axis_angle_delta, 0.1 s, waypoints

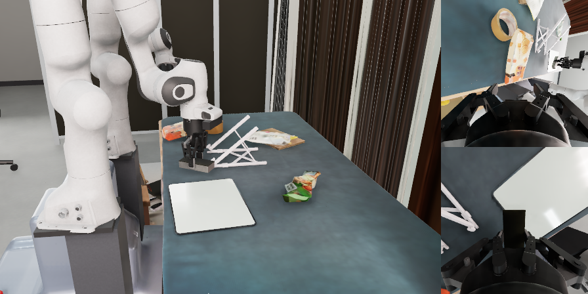R 300 -63 78, 0 -2 -100, -53 -85 1, 44. L 215 498 158, 9 -65 -75, 6 -75 66, 85. Camera 249 -1242 591, 11 92 -37, 99 -12 -1

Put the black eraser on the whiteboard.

right position: 0.6 -6.3 0.1; rotation: 0.08 -0.12 0.99 5.7; gripper: 0.4
left position: 2.1 -0.3 -0.3; rotation: -0.76 -0.63 -0.13 5.1; gripper: 8.5
